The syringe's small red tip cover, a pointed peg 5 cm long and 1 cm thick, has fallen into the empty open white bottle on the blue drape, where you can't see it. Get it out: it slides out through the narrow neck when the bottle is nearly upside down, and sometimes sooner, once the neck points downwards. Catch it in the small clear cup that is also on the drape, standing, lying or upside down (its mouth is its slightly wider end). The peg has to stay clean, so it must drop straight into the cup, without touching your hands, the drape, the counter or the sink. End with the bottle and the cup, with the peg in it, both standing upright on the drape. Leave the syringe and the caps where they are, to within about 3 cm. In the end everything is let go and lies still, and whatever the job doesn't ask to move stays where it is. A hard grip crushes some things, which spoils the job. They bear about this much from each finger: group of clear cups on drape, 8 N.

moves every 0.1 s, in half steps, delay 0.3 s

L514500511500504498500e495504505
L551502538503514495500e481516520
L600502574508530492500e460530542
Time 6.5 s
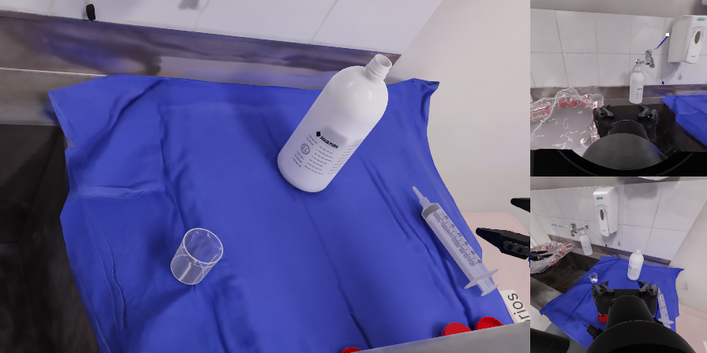C541 R622615384443558558570498572090e673584250 L458647351475521595597499525089e499634196

L651504597510544492500e443540565
L686504603508554492500e426544584
L713508590505562495500e417540596
L719518567504566501500e411530605
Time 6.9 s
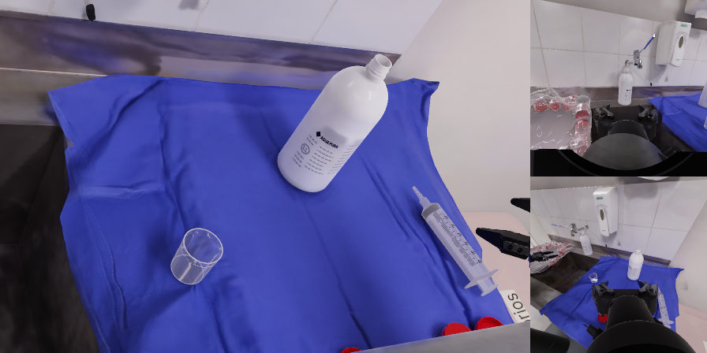C541 R622615384443558558570498572090e673584250 L477647363494518598600494507089e492638203

L711534539501566506500e409518607
L686552513495560511500e412506603
L651562493493554515500e420496595
L611566480493546515500e433490579
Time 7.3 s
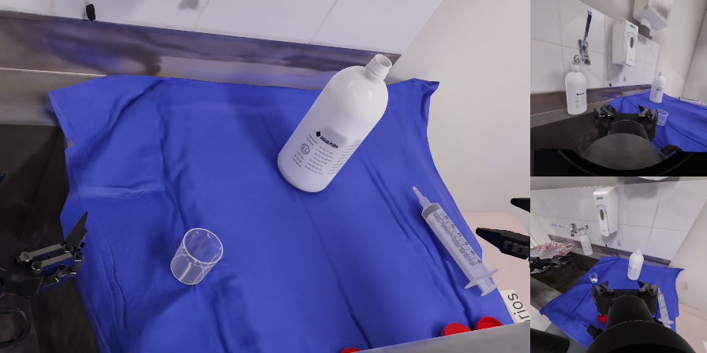C541 R622615384443558558570498572090e673584250 L515649376533515593594493467089e478644219

L570560479495532515500e448488558
L536542485496518509500e467490536
L514518493497508503500e486496515
L502504500
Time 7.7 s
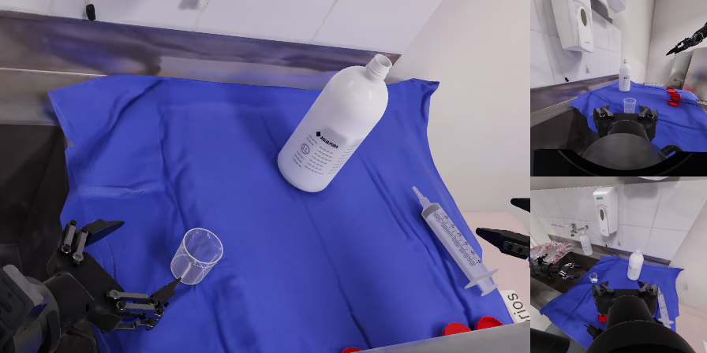C541 R622615384443558558570498572090e673584250 L545661374563524574576499435089e463644237

hold
hold
hold
hold
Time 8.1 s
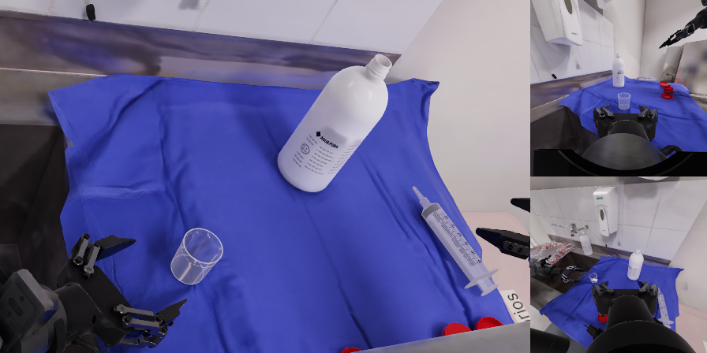C541 R622615384443558558570498572090e673584250 L546664374565526571574500433089e460643240

R503502505502500500500e500504500
R508508520505504505500e497518503
R516518540512508511500e494536507
R520528558517510514500e491554512
R521540570520512519500e487568520
R517552580521514523500e484578527
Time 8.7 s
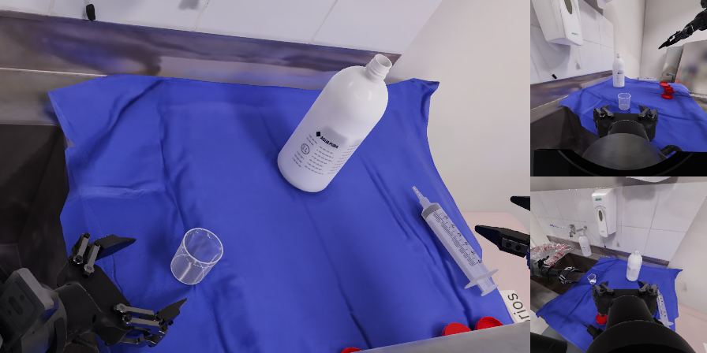C541 R623616389442554562571497570090e673588251 L546664374565526571574500433089e460643240

R508564584521514523500e480584534
R492570584523514524500e477586540
R474574582523512524500e471586547
R457576574520510523500e470582551
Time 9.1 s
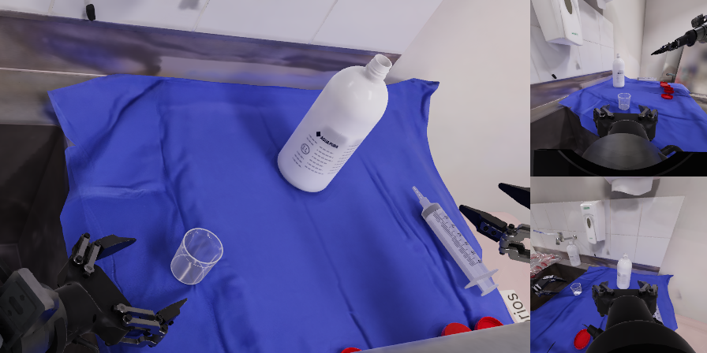C541 R627626404442535574578496563090e670601256 L547664374565526571574500432089e460643240

R444570569518508522500e469576555
R433560561516506520500e469568555
R431552550515504516500e470556551
R434538539513502513500e476544546
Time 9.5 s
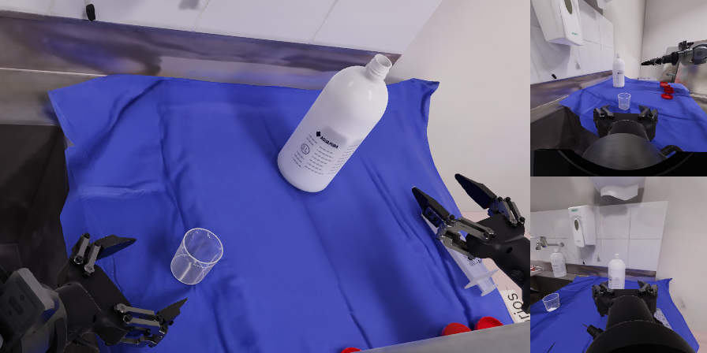C541 R620639419445514582583498556090e665616265 L547664374565526571574500432089e460643240

R447528527508502510500e480532534
R466516517505500505500e487520522
R486506507e493510511
R497502503
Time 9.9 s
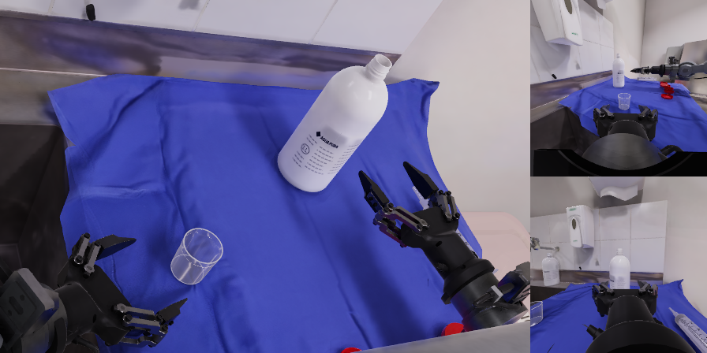C541 R609647427446501584584500554090e661625273 L547664374565526571574500432089e460643240

hold
hold
hold
L508504508500500500495
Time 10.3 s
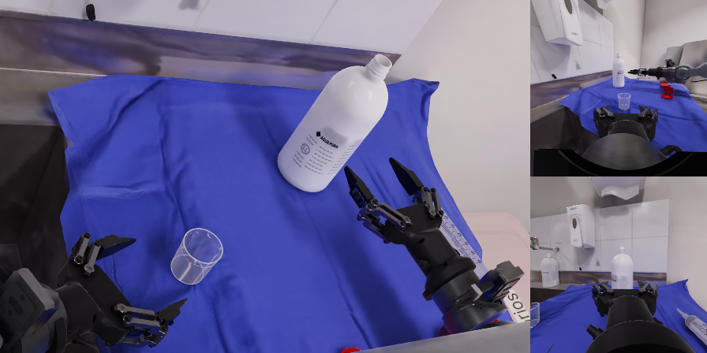C541 R607648428446500584584500554090e659626275 L547664374565526571574500432089e461643241

L519506516500500500495
L532510532500500500495
L540514542502500502495
L539516544502500502495
L534518540500500500495
L524516532500500500495
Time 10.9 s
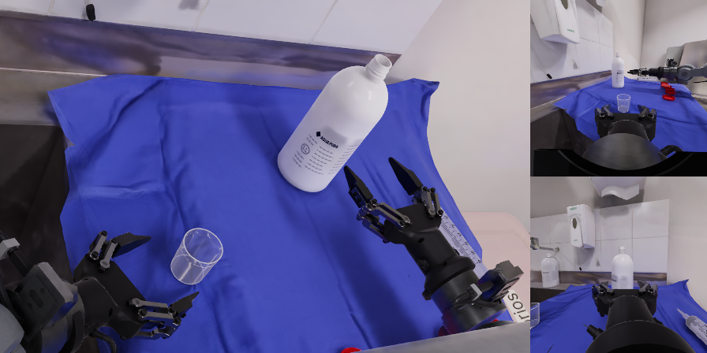C541 R607648428446500584584500554090e659627275 L553665379566525571574500432083e465645246

L517512524500500500495
L507508514500498502495
L501502504500498502495
L498500500500500500495
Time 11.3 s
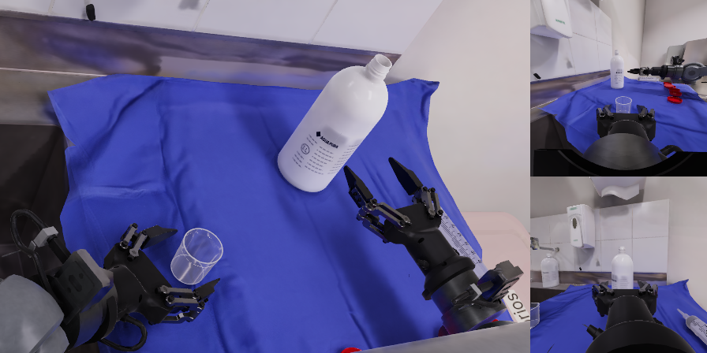C541 R607648428446500584584500554090e659627275 L558667385566525571573500432077e470647252

L500498500500500500495
L498500500500500500495
L498500502500500500495
L498500502502500500495
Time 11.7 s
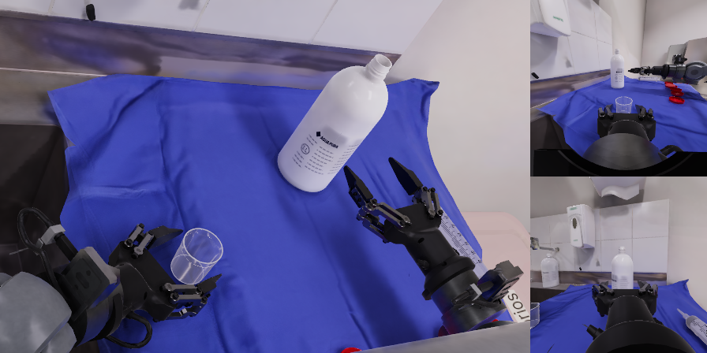C541 R607648428446500584584500554090e659627275 L559668386566526571573500432070e471648254

L498500502500500500495
L498502500500500500495
L498500500500500500495
L498500500500500500495
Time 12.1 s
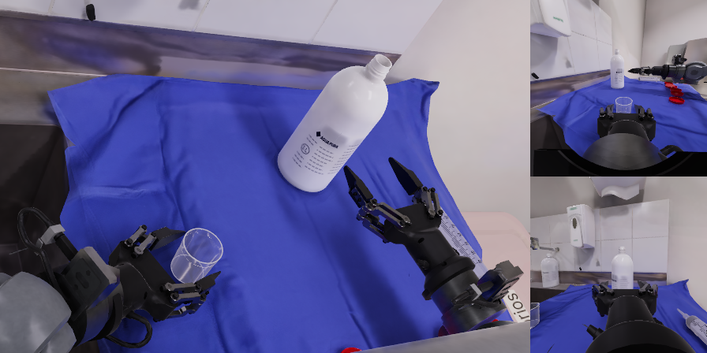C541 R607648428446500584584500554090e659627275 L559668386566526571573500432064e471648254

L500502500500500500495
L500500500500500500495
L500500500500500500495
L500500500500500500495
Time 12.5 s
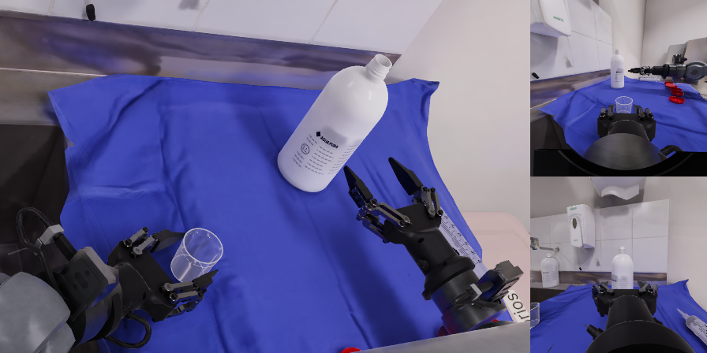C541 R607648428446500584584500554090e659627275 L559668386566526571574500432057e470648254

L500500500500500500495
L500500500500500500495
L500500500500500500495
L500500500500500500495
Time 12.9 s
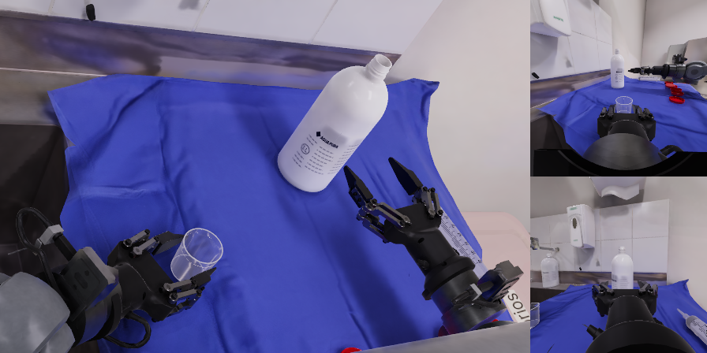C541 R607648428446500584584500554090e659627275 L559668386566526571574500432052e470648254

hold
hold
hold
hold
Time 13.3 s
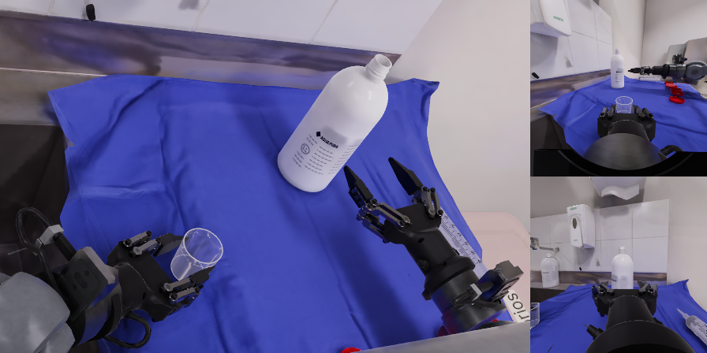C541 R607648428446500584584500554090e659627275 L559668386566526571574500432047e470648254

L500492500
L500484500
L500464500
L500450502
L500434502
L500430502
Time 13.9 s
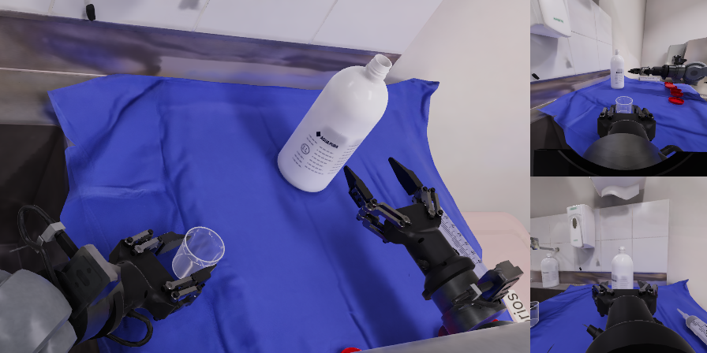C541 R607648428446500584584500554090e659627275 L559666386565526571574500432047e470648254

L500442502e482492516
L500458502e480492516
L502482498
L504494499
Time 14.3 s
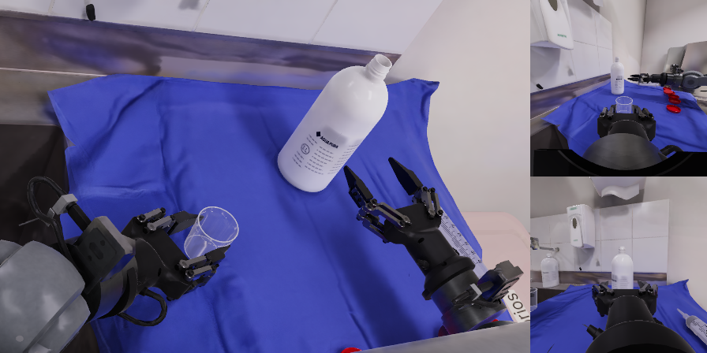C541 R607648428446500584584500554090e659627275 L559654386565526571574499432047e469647256

hold
hold
hold
R494500509
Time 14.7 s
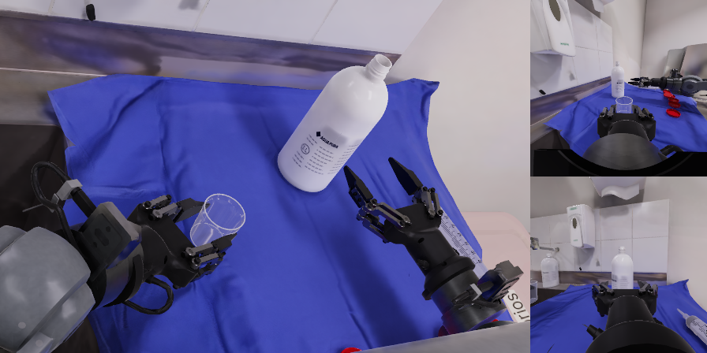C541 R607648428446500584584500554090e659627275 L559651386565526571574500432047e467646257

R489500520
R488498518
R487496520
R487498524
R484496527
R484494527
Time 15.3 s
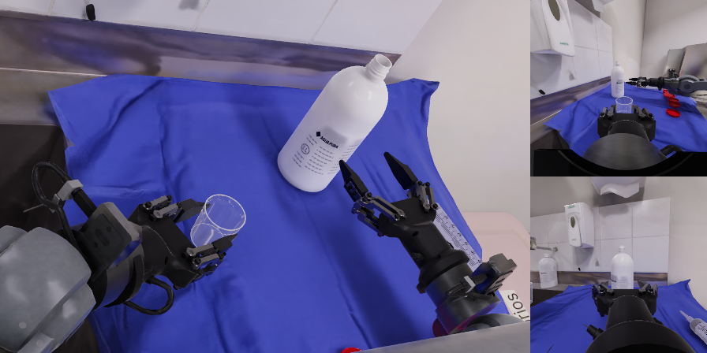C541 R605648431446500584584501554090e659628278 L559652386565526571574500432047e467646257

R482496527
R482496527
R482496527
R487496524
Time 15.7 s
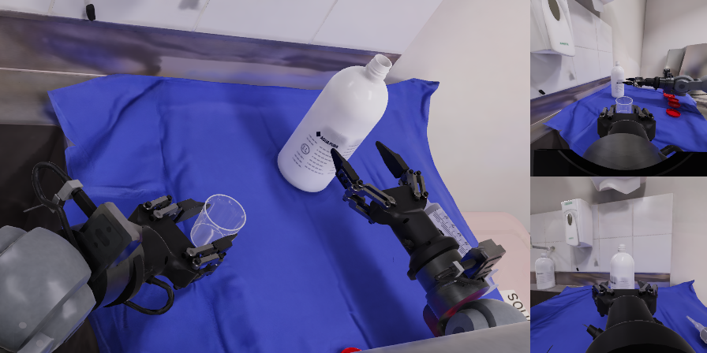C541 R602648436446500584584501554090e658630282 L559651386566526571574500432047e467646257

R487496524
R484496525
R482494527
R485494523
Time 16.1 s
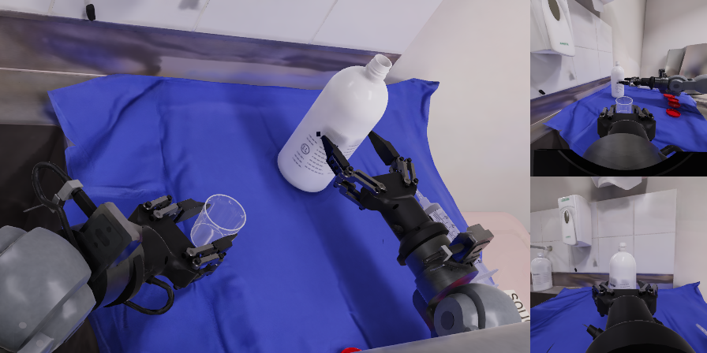C541 R599648441446500584584501554090e656632287 L559651386566526571574500432047e467646257

R487496522
R487498522
R493496515500500500477
R496496507500500500477
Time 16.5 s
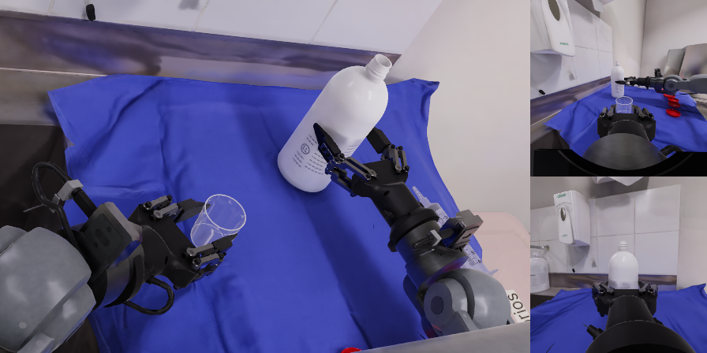C541 R596648445446500584584501554090e655633291 L559651386566526571574500432047e467646257

R500496502500500500483
R500496500500500500486
R500496500500500500486
R500496500502500498486
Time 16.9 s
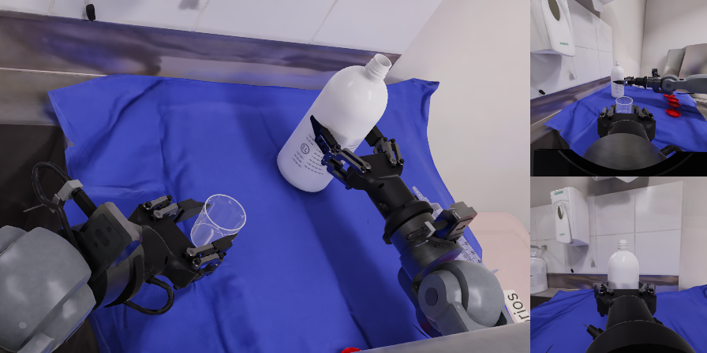C541 R595648447446500584584501554082e654633293 L559651386566526571574500432047e467646257

R500486500
R500474500
R500462500
R500456500
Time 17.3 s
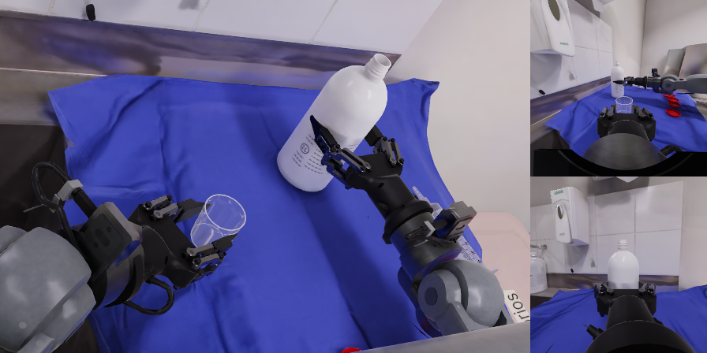C541 R595648447446500584584500554082e654633293 L559651386566526571574500432047e467646257

R500462500
R494474489510498492490
R488482479516496483490
R487490477516496481490
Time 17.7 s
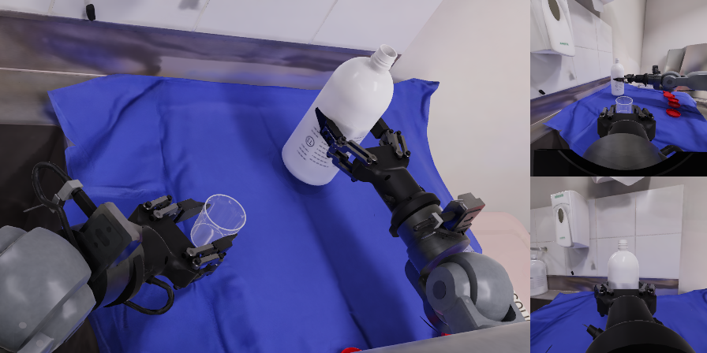C541 R594644447446501584584500554082e655632293 L559651386566526571574500432047e467646257

R485494476516494483490
R483498474516494481490
R483500474516494481490
R489498483510496490490
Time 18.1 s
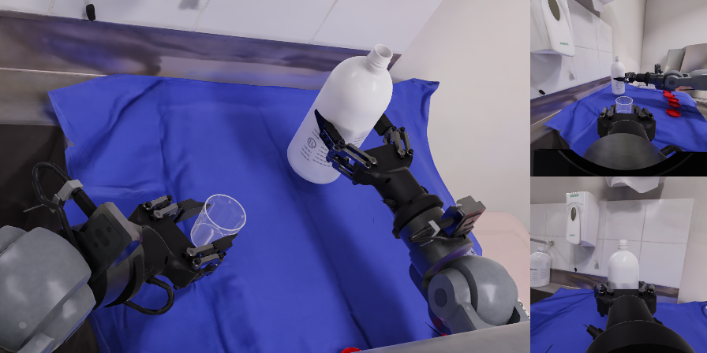C541 R592641443444498583582484555082e657631291 L559651386566526571574500432047e467646257

R489498483511498488490
R486496479516496483490
R482498471518494482490
R489498483511498488490
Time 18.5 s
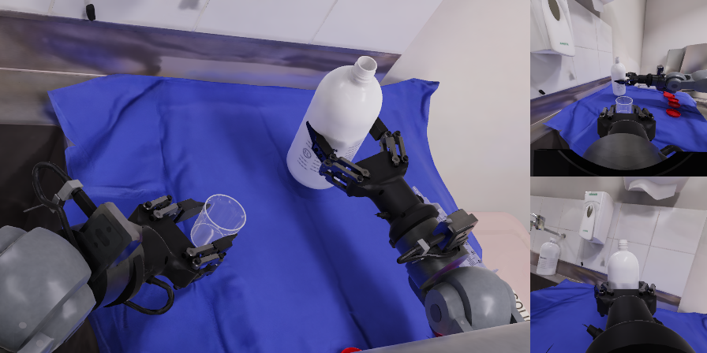C541 R590643439442498581578471555082e659629289 L559651386566526571574500432047e467646257

R489498483510498490490
R484496478516496485490
R482500471518494482490
R488498481510496490490
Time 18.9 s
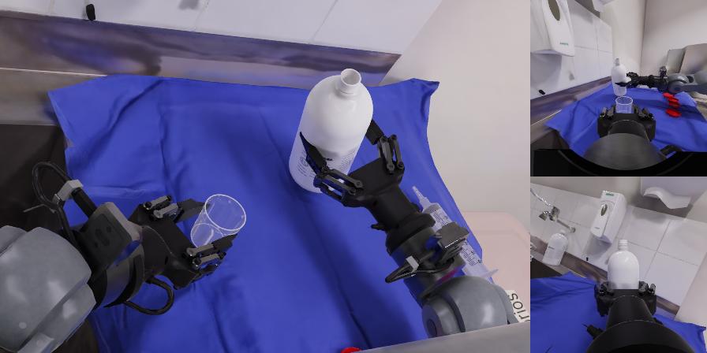C541 R588643436440497580573459554082e659629287 L559651386566526571574500432047e467646257

R489498483510498490490
R486496479516496485490
R482498471518494484490
R489498483510498490490
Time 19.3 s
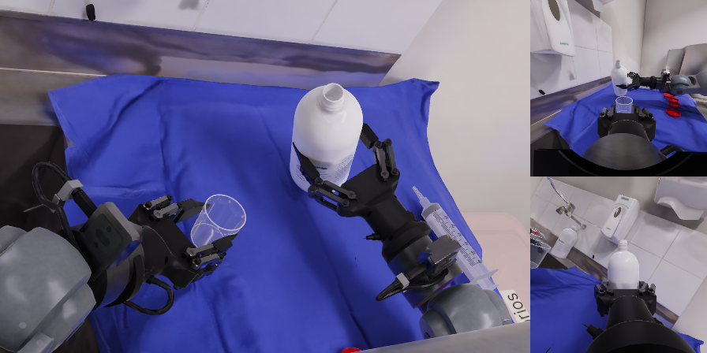C541 R586644432437496578567446551082e660628286 L559651386566526571574500432047e467646257

R489498483510498490490
R485496476516496485490
R482498471516496481490
R489496483510498490490
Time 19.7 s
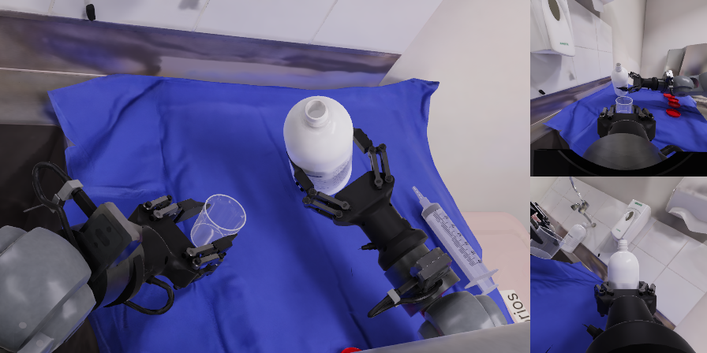C541 R583645428435496576558434547082e660628284 L559651386566526571574500432047e467646257

R491494484512498490490
R490496479516496485490
R487498477516496485490
R491492484510498490490
